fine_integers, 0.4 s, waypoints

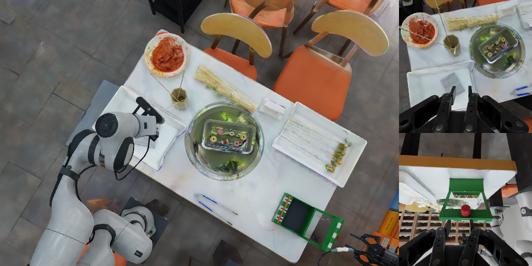R 439 -539 201, -5 90 -44, -100 -7 -2, 45. L 408 406 332, 23 -10 -97, -23 -97 4, 30. Camera 352 144 1475, 12 8 -99, 52 -85 0
43903,-53889,20086,-16018,14801,9739,4486,40756,40568,33199,30271,-3387,3736,3026

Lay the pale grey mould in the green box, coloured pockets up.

43450,-53399,20775,-15906,14775,10077,4446,40485,45323,24705,28435,-10705,1427,3024
